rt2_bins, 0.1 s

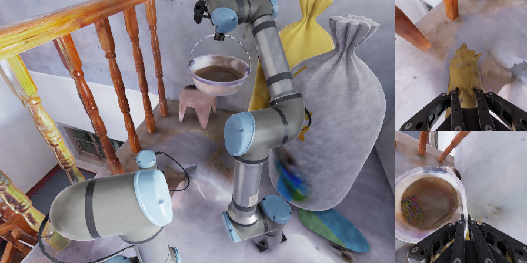R 608 -335 679, 50 -40 -77, 60 -48 64, 9. L 412 116 72, 34 -1 -94, -3 -100 1, 32. Camera -278 136 997, 69 -28 -67, -37 -93 0

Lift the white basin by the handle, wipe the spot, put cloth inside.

0 128 126 132 128 128 128 254 128 128 128 128 128 128 255
